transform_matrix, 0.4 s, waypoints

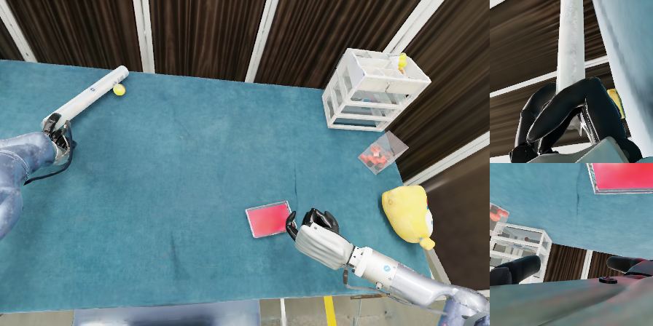R 333 -302 158, 75 -22 -62, 9 97 -23, 64, tips -9 90 122, -20 142 139, -23 80 86, -37 79 75, -49 78 59. L 598 322 67, 95 28 12, 0 38 -92, 35, tips 25 91 113, 45 123 134, 40 80 83, 47 80 63, 64 78 55. Camera 134 -27 753, 47 -18 -86, -3 -98 19
right matrix: -0.650 0.092 0.754 0.333 -0.114 0.970 -0.216 -0.302 -0.751 -0.227 -0.620 0.158; gripper: 0.064; thumb: -0.009 0.090 0.122; index: -0.020 0.142 0.139; middle: -0.023 0.080 0.086; ring: -0.037 0.079 0.075; little: -0.049 0.078 0.059
left matrix: 0.305 0.005 0.952 0.598 -0.881 0.380 0.281 0.322 -0.361 -0.925 0.120 0.067; gripper: 0.035; thumb: 0.025 0.091 0.113; index: 0.045 0.123 0.134; middle: 0.040 0.080 0.083; ring: 0.047 0.080 0.063; little: 0.064 0.078 0.055

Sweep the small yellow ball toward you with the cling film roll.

right matrix: -0.651 0.092 0.754 0.333 -0.114 0.970 -0.217 -0.303 -0.751 -0.227 -0.620 0.158; gripper: 0.069; index: -0.020 0.141 0.139
left matrix: 0.203 0.053 0.978 0.605 -0.914 0.368 0.170 0.313 -0.350 -0.929 0.123 0.069; gripper: 0.000
